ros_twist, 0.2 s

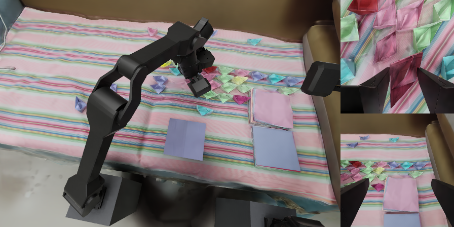R 349 -277 289, 77 2 -64, 1 -100 -2, 86. L 446 24 65, 15 -22 -96, -82 -57 0, 37. Camera 52 45 600, 42 7 -91, 17 -99 0

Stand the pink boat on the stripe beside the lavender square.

right_twist: {linear: {x: 0.000, y: 0.000, z: 0.000}, angular: {x: 0.00, y: 0.00, z: 0.00}}
right_gripper: {position: 0.086}
left_twist: {linear: {x: 0.002, y: -0.001, z: 0.010}, angular: {x: 0.00, y: 0.00, z: 0.00}}
left_gripper: {position: 0.036}
